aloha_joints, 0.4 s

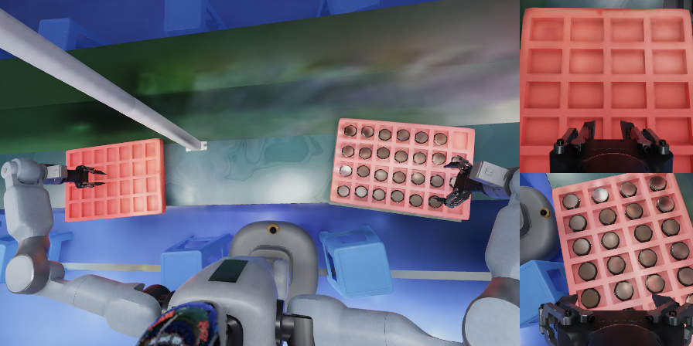R joints -78 -32 7 68 58 19 -71, 361 -618 225, 8 24 -97, 94 -34 0, 102. L joints -38 -10 79 -51 -19 -24 86, 383 659 127, 2 -22 -98, -100 -9 0, 37. Camera 284 -203 1148, 12 17 -98, 2 -99 -17
[-0.667, -0.179, 1.384, -0.892, -0.330, -0.424, 1.497, 0.36, -1.354, -0.557, 0.122, 1.191, 1.018, 0.327, -1.232, 0.99]

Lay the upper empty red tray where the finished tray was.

[-0.601, -0.246, 1.401, -0.724, -0.371, -0.523, 1.478, 0.35, -1.354, -0.558, 0.116, 1.191, 1.023, 0.332, -1.231, 1.00]
